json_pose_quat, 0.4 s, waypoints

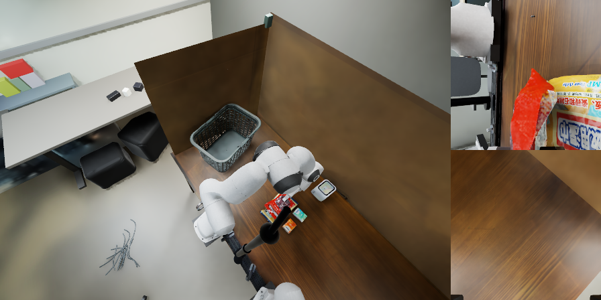R 248 -530 424, 4 0 -100, -74 -67 -3, 78. L 390 108 114, -87 -10 -49, 49 5 -87, 15. Camera -80 52 1201, 29 43 -85, 83 -56 0
{"right": {"position": [0.248, -0.530, 0.424], "rotation": [0.010, -0.913, 0.408, -0.017], "gripper": 0.078}, "left": {"position": [0.390, 0.108, 0.114], "rotation": [0.336, -0.576, -0.643, 0.378], "gripper": 0.015}}

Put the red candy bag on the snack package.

{"right": {"position": [0.247, -0.537, 0.422], "rotation": [-0.001, -0.911, 0.412, 0.001]}, "left": {"position": [0.393, 0.098, 0.116], "rotation": [0.327, -0.572, -0.651, 0.378], "gripper": 0.000}}
